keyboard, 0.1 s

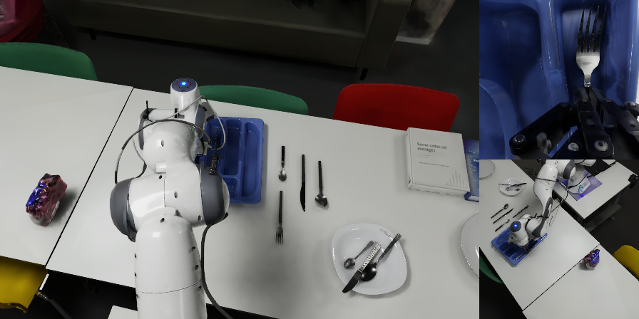R -161 1092 744, -3 100 1, -99 -3 16, 7. Camera 1110, 0 84 55, 100 0 0

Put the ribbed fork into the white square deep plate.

> r12 w1 x7
